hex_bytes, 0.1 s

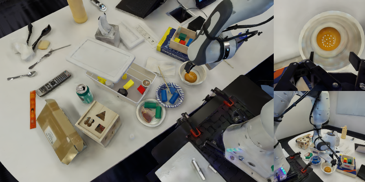R 303 812 549, -1 100 1, -77 0 -64, 76. Camera 896, 0 89 45, 100 0 0

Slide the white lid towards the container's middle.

7BD88D71A78580484B201
